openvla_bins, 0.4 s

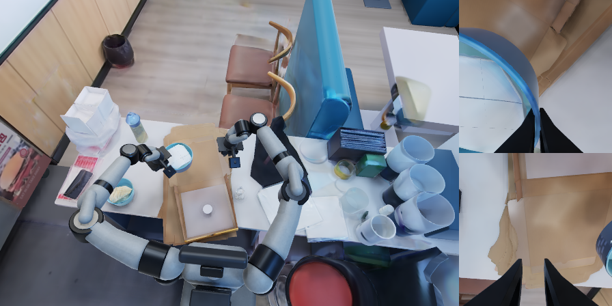R -13 4 1085, -18 48 86, -97 7 -25, 19. L -298 56 1151, 9 40 91, -73 65 -21, 4. Camera 1186, 1 -52 -86

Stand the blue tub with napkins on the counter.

146 132 118 128 128 127 58 82 128 139 129 99 82 0
